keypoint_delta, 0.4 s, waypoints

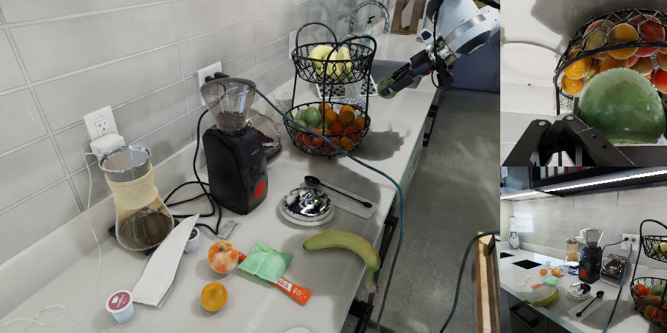R 438 383 1071, -67 68 30, -36 5 -93, 68. Camera 585, -2 53 85, 100 5 0

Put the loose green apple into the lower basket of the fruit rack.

R408546565475489468500480545
